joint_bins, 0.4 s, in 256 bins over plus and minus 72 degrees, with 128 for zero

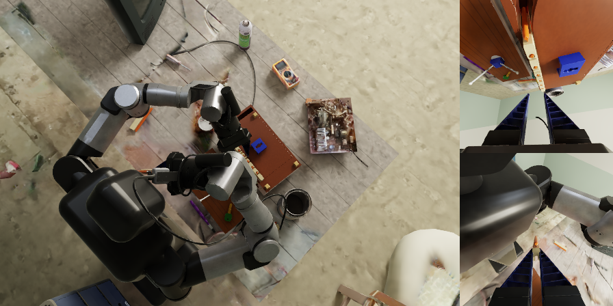R joints -85 -46 22 -110 -134 88 -135, 173 35 407, -51 66 -56, 67 71 21, 14. L joints -100 37 -72 -65 122 68 -28, 431 -96 207, -7 -54 -84, 95 -30 11, 33. Camera 210 -256 1451, 15 16 -97, 70 -71 -1

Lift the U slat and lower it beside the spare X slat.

128 128 128 128 128 128 128 0 124 113 126 145 125 130 111 78
